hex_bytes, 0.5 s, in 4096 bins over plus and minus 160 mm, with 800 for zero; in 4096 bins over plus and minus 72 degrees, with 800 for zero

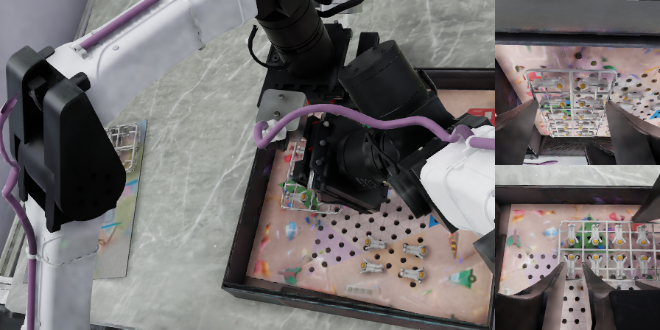R -182 646 313, -83 51 22, 24 -3 97, 19. L -183 670 406, -1 100 -2, 96 1 -27, 76. Camera 718, -35 82 45, 92 39 0

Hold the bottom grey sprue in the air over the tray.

7FE8018057FF7FE800CAB7FD80080880080080096D
